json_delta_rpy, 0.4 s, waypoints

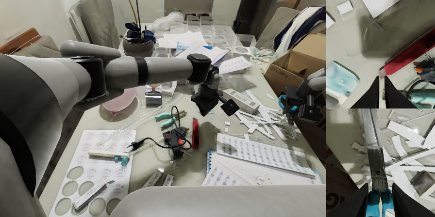R 456 -401 89, 4 -2 -100, 43 90 0, 31. L 478 -95 70, -3 -3 -100, -65 76 0, 7. Base. Camera 63 61 525, 70 0 -72, -1 -100 -1

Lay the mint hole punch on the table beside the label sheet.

{"right": {"position": {"x": -9.5, "y": 28.5, "z": -8.3}, "rotation": {"roll": 0.8, "pitch": 0.6, "yaw": -2.7}, "grip": 0.30}, "left": {"position": {"x": 9.8, "y": 37.0, "z": 14.0}, "rotation": {"roll": -1.1, "pitch": 2.3, "yaw": 13.2}, "grip": 0.15}}
